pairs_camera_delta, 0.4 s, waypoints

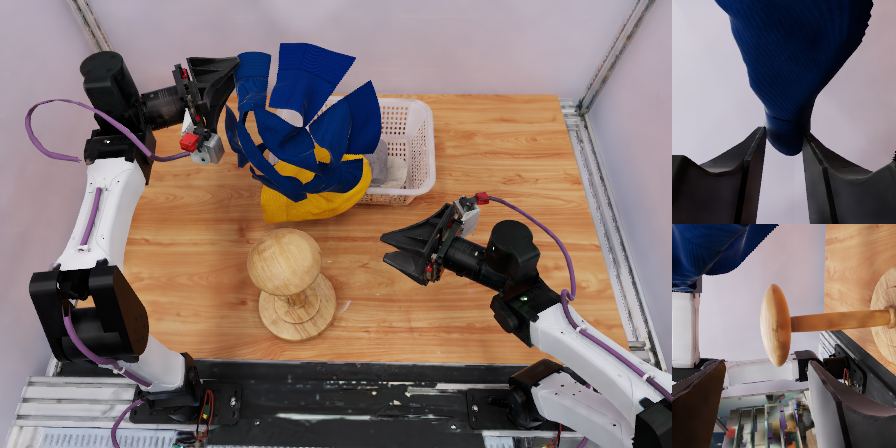R 91 37 819, -85 -38 36, 11 55 83, 62. L -163 -241 788, 93 -31 17, 2 52 86, 27. Camera 951, -2 -51 -86

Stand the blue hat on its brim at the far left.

R: position x=-42 y=+41 z=-17 rotation rx=+1.8 ry=-2.3 rz=+3.6 grip=+10 | L: position x=+0 y=+0 z=-1 rotation rx=+0.2 ry=+0.0 rz=+0.0 grip=-27
